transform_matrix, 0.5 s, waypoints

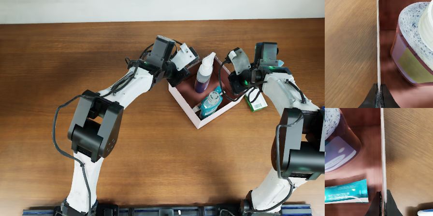R 447 -233 79, 45 28 -85, 53 -85 0, 4. L 480 -72 81, 38 -59 -71, -84 -54 0, 3. Camera -1 7 920, 37 0 -93, -1 -100 -1
right matrix: 0.719 0.527 0.453 0.447 0.444 -0.850 0.285 -0.233 0.535 -0.004 -0.845 0.079; gripper: 0.004
left matrix: 0.379 -0.845 0.378 0.480 -0.601 -0.535 -0.594 -0.072 0.704 -0.002 -0.710 0.081; gripper: 0.003

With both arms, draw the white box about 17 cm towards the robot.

right matrix: 0.716 0.530 0.453 0.380 0.449 -0.848 0.282 -0.236 0.534 0.001 -0.845 0.080; gripper: 0.000
left matrix: 0.380 -0.843 0.380 0.417 -0.600 -0.537 -0.593 -0.076 0.704 -0.002 -0.710 0.081; gripper: 0.000
